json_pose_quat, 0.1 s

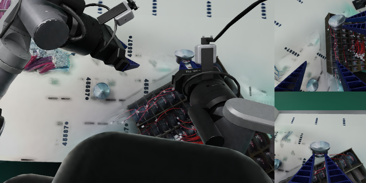R 382 -100 171, 70 28 -66, 27 -96 -12, 25. L 381 52 174, 12 -62 -77, -75 -57 34, 72. Camera 142 -1 895, 20 3 -98, 15 -99 0
{"right": {"position": [0.382, -0.100, 0.171], "rotation": [0.108, -0.906, -0.102, -0.397], "gripper": 0.025}, "left": {"position": [0.381, 0.052, 0.174], "rotation": [0.278, 0.865, -0.373, 0.188], "gripper": 0.072}}

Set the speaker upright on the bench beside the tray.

{"right": {"position": [0.384, -0.083, 0.168], "rotation": [0.127, -0.870, -0.181, -0.440], "gripper": 0.000}, "left": {"position": [0.412, 0.019, 0.207], "rotation": [0.332, 0.854, -0.370, 0.152], "gripper": 0.073}}
